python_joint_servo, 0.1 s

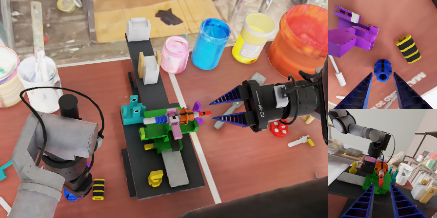R joints -35 -50 43 -60 -157 77 131, 368 -111 242, 4 100 -1, 94 -3 34, 32. L joints -24 27 -18 -91 28 96 113, 331 241 34, 0 0 -100, -74 -67 0, 45. Camera 38 198 856, 49 -26 -83, -28 -95 14
right.servo_j([-0.607, -0.877, 0.756, -1.052, -2.738, 1.337, 2.294])
right.gripper.move(0.032)
left.servo_j([-0.417, 0.479, -0.313, -1.582, 0.496, 1.677, 1.973])
left.gripper.move(0.045)

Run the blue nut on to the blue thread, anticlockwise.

right.gripper.move(0.033)
left.servo_j([-0.418, 0.479, -0.313, -1.581, 0.496, 1.677, 1.967])
left.gripper.move(0.001)
